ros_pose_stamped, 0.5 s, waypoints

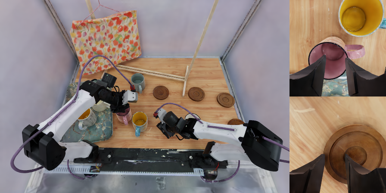R 149 -90 26, 35 42 -84, 77 -64 0, 36. L 221 134 169, 8 -60 -80, -100 -5 -6, 36. Camera -117 12 856, 51 2 -86, 2 -100 -2
right_pose: {position: {x: 0.1492, y: -0.0900, z: 0.0260}, orientation: {x: -0.867, y: -0.408, z: -0.259, w: 0.119}}
right_gripper: {position: 0.0364}
left_pose: {position: {x: 0.2208, y: 0.1345, z: 0.1695}, orientation: {x: 0.680, y: -0.660, z: 0.249, w: 0.198}}
left_gripper: {position: 0.0356}

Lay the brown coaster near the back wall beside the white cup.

right_pose: {position: {x: 0.1509, y: -0.0878, z: 0.0205}, orientation: {x: -0.868, y: -0.406, z: -0.259, w: 0.120}}
right_gripper: {position: 0.0504}
left_pose: {position: {x: 0.2206, y: 0.1341, z: 0.1696}, orientation: {x: 0.681, y: -0.661, z: 0.248, w: 0.197}}
left_gripper: {position: 0.0360}
